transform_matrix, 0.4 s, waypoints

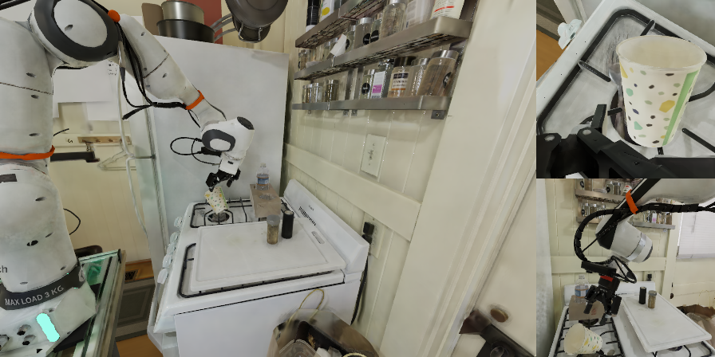R 477 302 126, -17 47 -87, 94 33 0, 87. Camera 262 -551 470, 45 84 -32, 89 -46 5
matrix: -0.287 0.942 -0.172 0.477 0.816 0.334 0.471 0.302 0.501 -0.005 -0.865 0.126; gripper: 0.087

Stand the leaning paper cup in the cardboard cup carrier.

matrix: -0.275 0.947 -0.163 0.470 0.823 0.320 0.470 0.337 0.497 -0.005 -0.867 0.058; gripper: 0.086
